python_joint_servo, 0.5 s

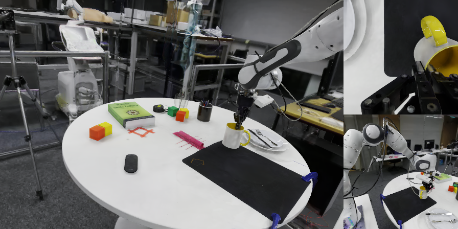R joints 10 34 -21 -103 17 133 -26, 642 -100 120, -1 0 -100, -11 99 1, 5. Camera 161 846 547, 65 -66 -38, -66 -74 13
arm.servo_j([0.175, 0.589, -0.363, -1.801, 0.292, 2.325, -0.458])
arm.gripper.move(0.005)

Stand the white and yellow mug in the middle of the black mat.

arm.servo_j([0.190, 0.558, -0.365, -1.855, 0.287, 2.356, -0.460])
arm.gripper.move(0.000)
